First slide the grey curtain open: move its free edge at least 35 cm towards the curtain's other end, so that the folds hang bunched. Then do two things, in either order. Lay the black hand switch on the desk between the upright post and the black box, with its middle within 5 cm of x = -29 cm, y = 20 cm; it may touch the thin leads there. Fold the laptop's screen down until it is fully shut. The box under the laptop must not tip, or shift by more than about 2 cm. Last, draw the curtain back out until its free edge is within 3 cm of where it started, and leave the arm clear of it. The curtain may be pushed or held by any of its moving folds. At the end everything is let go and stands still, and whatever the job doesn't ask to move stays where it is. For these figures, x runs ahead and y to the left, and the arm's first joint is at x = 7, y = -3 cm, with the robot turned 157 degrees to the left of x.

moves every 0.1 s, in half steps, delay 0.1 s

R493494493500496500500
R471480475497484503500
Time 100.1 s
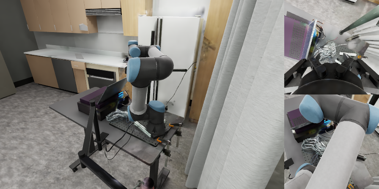C527 R484616554500600504599501483085

R441458446496464507500
R406430405493440510500
R378402356490416516500
R361374301488394519500
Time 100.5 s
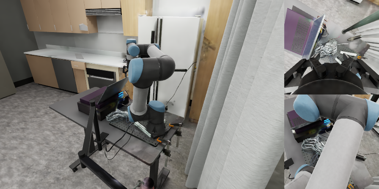C527 R478612548497600503600503496085

R388396330490412516500
R396380288489400517500
R414364245488388522500
R439390288489408517500
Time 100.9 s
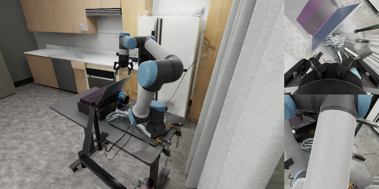C527 R462598527490599496593510535085

R462372241486392520500
R482406304489420514500
R508388256486404517500
R514416314489426514500
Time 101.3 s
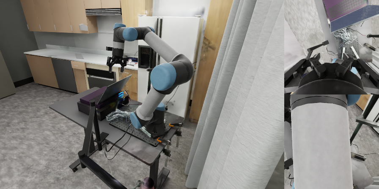C527 R456584499487598486570519568085

R546396268486408517500
R587382237482394522500
R579402283486412517500
R619394268484402520500
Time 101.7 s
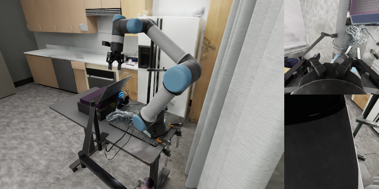C527 R460571472487596475539528588085

R596424332489428514500
R629418324485422516500
R650418328485418516500
R668418334482416516500
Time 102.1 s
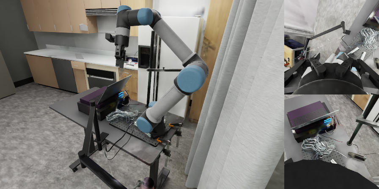C527 R472560449490593466505535594085

R665426356483424515500
R637442393486440512500
R596462431490460507500
R560478460494476506500
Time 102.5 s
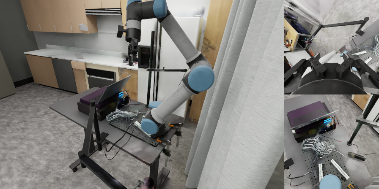C527 R490551431497591458474540588085

R533490479497488503500
R518496490499494501500
R510498496
R506500497
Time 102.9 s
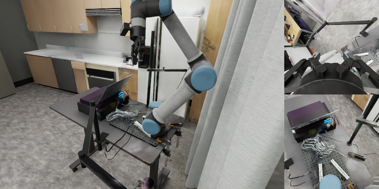C527 R495549428498590456467541585085

R504500498
hold
hold
hold
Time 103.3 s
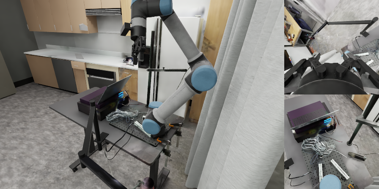C527 R496549427499590456466541585085

hold
R496500499500498500500
R493494493497490503500
R487488482493476504500
R481482468490460507500
R473474450485442510500
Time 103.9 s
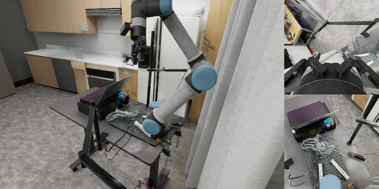C527 R496549426499589455462542583085

R470470430481426515500
R468466406476410516500
R471466379469398518500
R481468352465386519500
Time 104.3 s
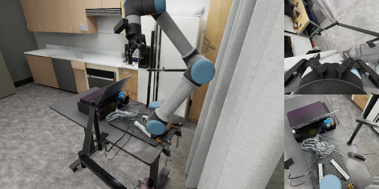C527 R493545419508586449438544565085

R495474322459378519500
R517480296454370520500
R547490271450366518500
R581500252445364514500
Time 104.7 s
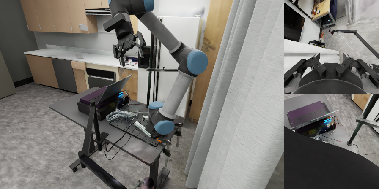C527 R492541399528579445413545520085

R574504303458396510500
R605514296455398507500
R638522291452398504500
R616520337462420502500
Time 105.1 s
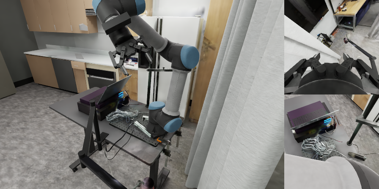C527 R501541373551570450414539467085

R653528325458414501500
R687538324455410498500
R655532360463428498500
R689542357460424495500
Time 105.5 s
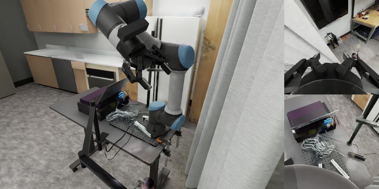C527 R519544352567563460433529432085

R716548363460422493500
R676540394469440492500
R700546400467436491500
R710550413467438491500
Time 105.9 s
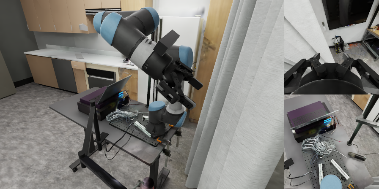C527 R541549337579555473457518411085

R720554422467438488500
R715554434470444488500
R688548450474452489500
R643538465481464491500
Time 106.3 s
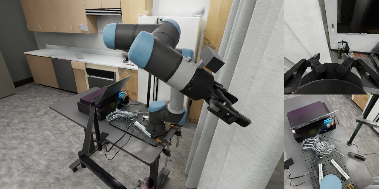C527 R566554327586549487481507402085

R593526478487478493500
R555518486493486496500
R528512491496494499500
R513508493
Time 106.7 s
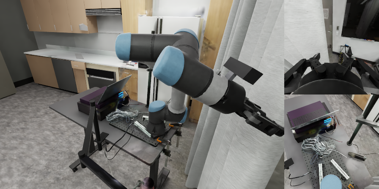C527 R580557324589546494493501400085

R506506494
R501506496
R501506496
R500506497
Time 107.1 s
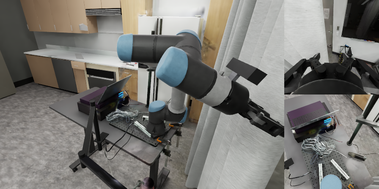C527 R581557324589546494494499400085

R499504499
hold
hold
hold
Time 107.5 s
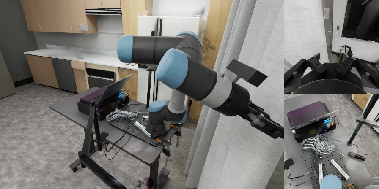C527 R581558324589546494494500400085

hold
R506500511501500499460
R512500522500500500460
R518498531500500500460
R524496539500500500460
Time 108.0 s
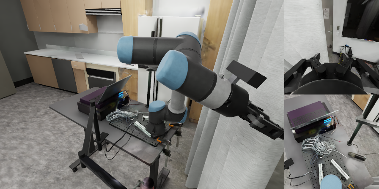C527 R581559324589546495494501400076

R525494543500500500460
R528492546499500499460
R528492546497500500460
R527492545497500500460
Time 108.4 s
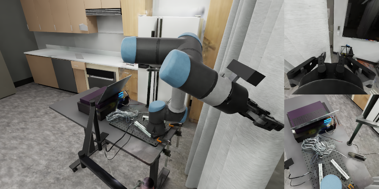C527 R584559329589546495494501400036

R528492546497500500472
R528492546497500500487
R528492546499500501495
R528492549
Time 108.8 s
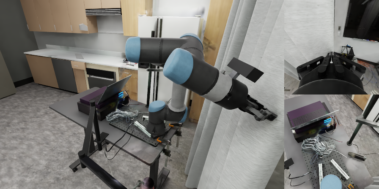C527 R587559334589546495493501400002

R528492549
R528492549
R528492549
R528492546
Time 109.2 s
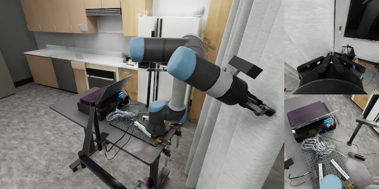C527 R590559339589546495493501400001

R528492546
R528492546
R529492547
R529492547
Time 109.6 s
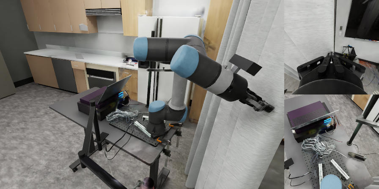C527 R593559344589546495493501400001

R528492549
R528492549
R528492549
R528492546
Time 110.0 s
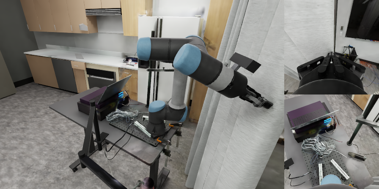C527 R596559349589546495493501400001

R529492547
R529492547
R529492547
R529492547
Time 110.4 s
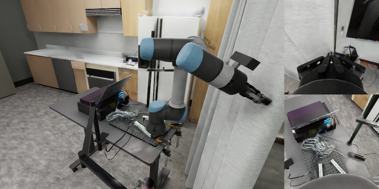C527 R599559354589546495493501400001

R528492549
R528492549
R528492549
R528492546
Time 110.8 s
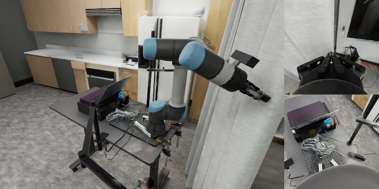C527 R602559359589546495493501400001

R528492546
R528492546
R529492547
R528494549
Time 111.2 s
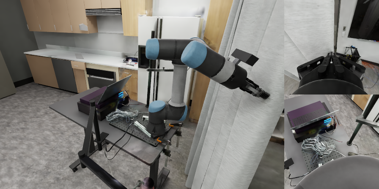C527 R605559364588546495493501400001

R528494549
R528494549
R528494549
R528494546
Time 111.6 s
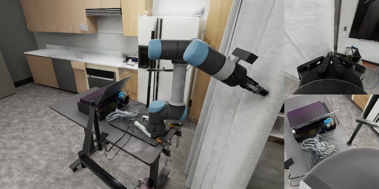C527 R608559369589546495493501400001

R528494546
R528494546
R527494547
R528494549
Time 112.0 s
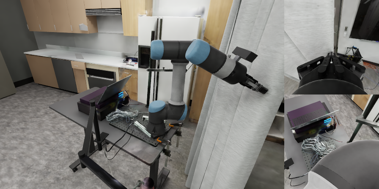C527 R611559374588546495493501400001

R528494549
R528494549
R528494549
R527494547
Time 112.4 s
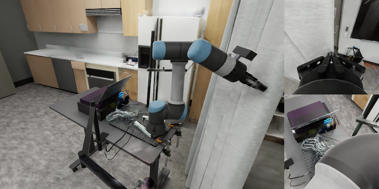C527 R614559379589546495493501400001

R527494547
R527494547
R527494547
R527494547
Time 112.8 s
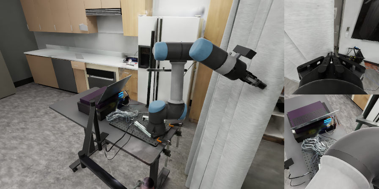C527 R617559384589546495493501400001

R527494547
R527494547
R527494547
R527494547
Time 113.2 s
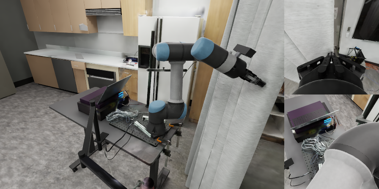C527 R620559389589546495493501400001

R527494547
R527494547
R527494547499498499499
R527494547
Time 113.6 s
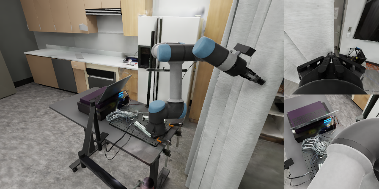C527 R623559394588546495493501400001

R527494547
R527494547
R527494547
R525494546
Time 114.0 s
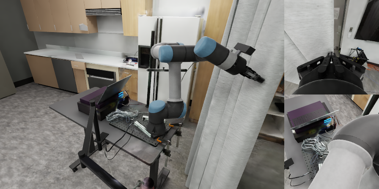C527 R626559399589546495494502400001

R525494546
R525494549
R525494549
R525494549
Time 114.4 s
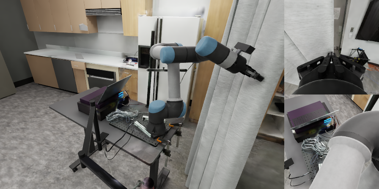C527 R629559404589546495494502400001

R525494549
R525494549
R527494547
R525494546
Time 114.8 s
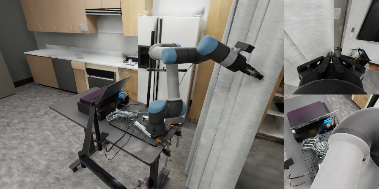C527 R632559409589546495494502400001

R519494538
R513494527
R489460495
R467424465
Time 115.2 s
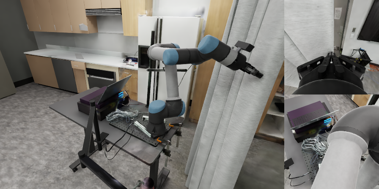C527 R635559413589546495494502400001

R449388440
R436366422
R449390438
R462420456
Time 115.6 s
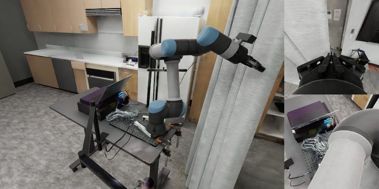C527 R630548407589546496494501400001

R478452477
R488474489
R494484494
R496490499
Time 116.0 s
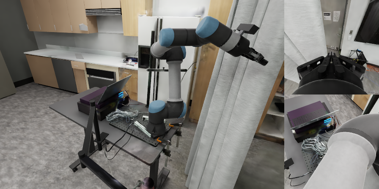C527 R626541403589546495494501400001

R497494500
hold
hold
hold
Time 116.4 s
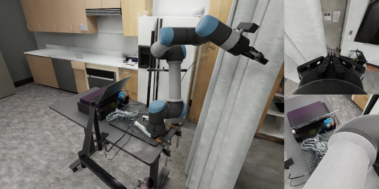C527 R626540403589546495494501400001

hold
R496500496500502500499
R480502481501508501499
R452506457503518503499
R418510427504530507499
R377514400507544510499
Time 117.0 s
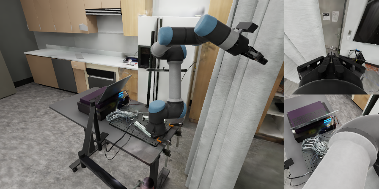C527 R624540401588546493491501400001

R336516380509556511499
R293520367512568514499
R252522363514578514499
R298518396512564511499
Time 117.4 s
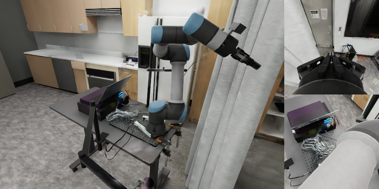C527 R606541387583550476470503405001

R271520407514570511499
R243520419516578512499
R291518442513562510499
R254520451516574510499
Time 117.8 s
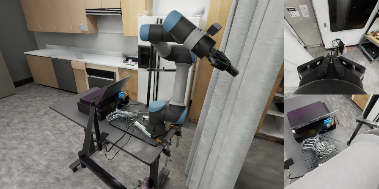C527 R578544374570556455443505418001

R223522472519582509499
R276516483516568507499
R244520505519578507499
R223520530520586505499
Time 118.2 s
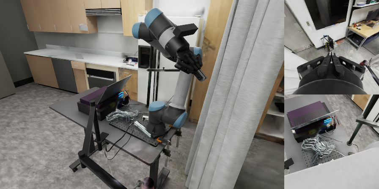C527 R548546369551562440421508439001

R280516531516568504499
R257518556518578504499
R250518583520584502499
R302514572516568501499
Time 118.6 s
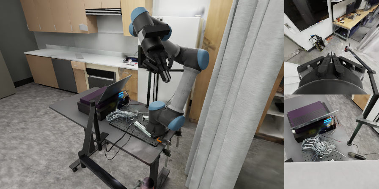C527 R519548372530567432406509468001

R293516596517574500499
R295516617518578498499
R290518640520584497499
R297518655521586495499
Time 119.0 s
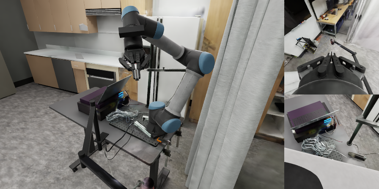C527 R493550383508572431401510499001

R319516662518584495499
R347514655517576494499
R378512640514566494499
R408510617510552496499
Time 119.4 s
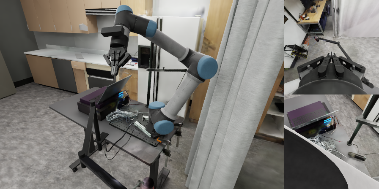C527 R470552401486577438407511534001

R437506586508538497499
R463504556506524497499
R480502533504514498499
R492502517501508499499
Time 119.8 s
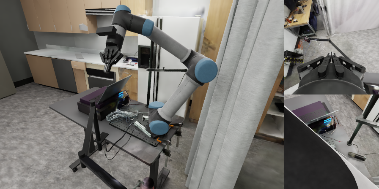C527 R461553413477580444414510550001

R497500509
R499500504
hold
hold
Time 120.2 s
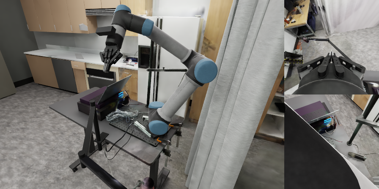C527 R460553414476580445415510552001

hold
R494504506500502500499
R477516525503510500499
R452536556504522498499
R422558597507538496499
R397584640511554494499
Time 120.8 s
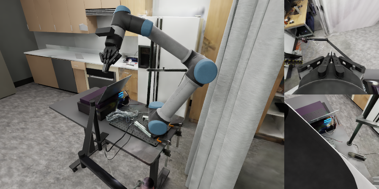C527 R458555417474581447418510556001

R383606687513568493499
R406588657510556493499
R410604690511566491499
R421618723512574490499
